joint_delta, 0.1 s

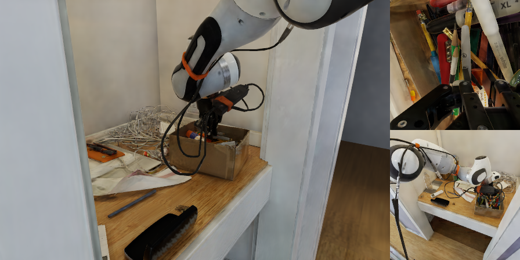R joints 12 53 -38 -87 17 142 -20, 706 -284 97, 9 -33 -94, 6 94 -32, 21. Camera 202 413 413, 60 -72 -33, -77 -64 0

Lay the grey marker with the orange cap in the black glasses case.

R484529507529500514499501
